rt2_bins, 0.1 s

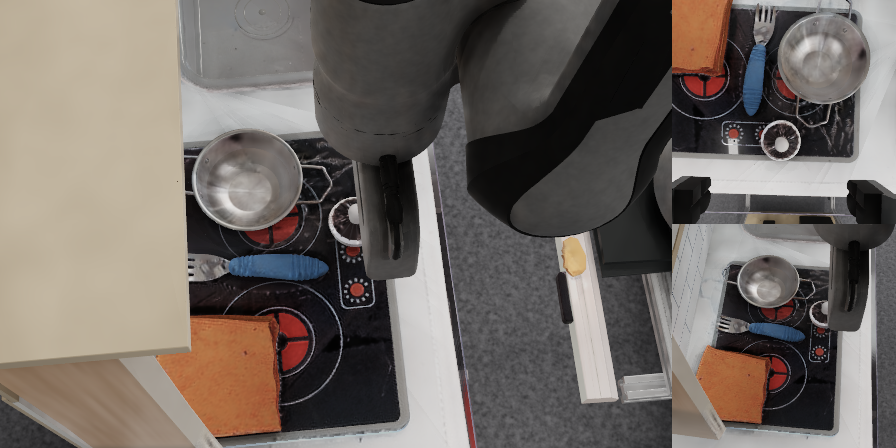R 318 -11 113, 0 0 -100, -1 -100 0, 78. Camera 382 299 806, -4 -37 -93, -99 11 0

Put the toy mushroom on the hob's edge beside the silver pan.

0 128 128 128 128 128 128 1
